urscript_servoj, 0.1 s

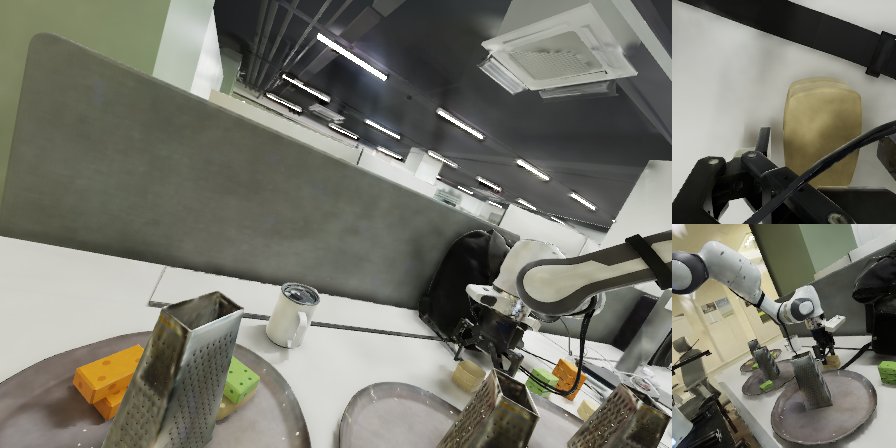R joints -35 53 26 -94 -29 138 -101, 655 -152 35, -1 1 -100, -97 -24 1, 81. Camera 312 513 346, 88 -45 -16, -37 -86 36
servoj([-0.6191, 0.9188, 0.4459, -1.6321, -0.5062, 2.4148, -1.7623])
rq_move(23)

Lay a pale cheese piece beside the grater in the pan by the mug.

servoj([-0.6081, 0.9302, 0.4347, -1.6214, -0.5114, 2.4295, -1.7573])
rq_move(25)
